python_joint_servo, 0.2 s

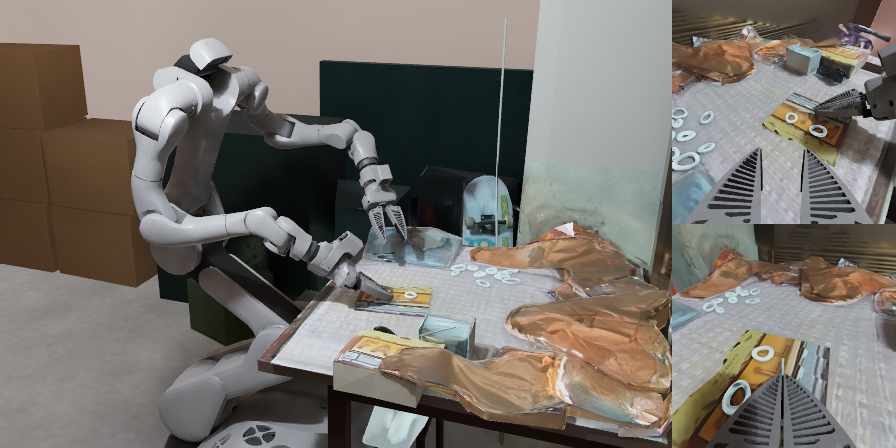R joints -90 3 -15 -122 -19 -45 20, 518 -18 22, 75 36 -56, 43 -90 0, 0. L joints 90 53 -10 -127 -31 45 -38, 473 182 112, 50 -58 -64, -76 -65 0, 52. Camera 976 -1663 851, -33 88 -34, 94 35 0
right.servo_j([-1.579, 0.048, -0.258, -2.125, -0.329, -0.786, 0.344])
right.gripper.move(0.000)
left.servo_j([1.564, 0.927, -0.182, -2.210, -0.533, 0.782, -0.671])
left.gripper.move(0.052)

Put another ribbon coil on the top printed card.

right.servo_j([-1.579, 0.050, -0.252, -2.122, -0.328, -0.779, 0.341])
left.gripper.move(0.053)
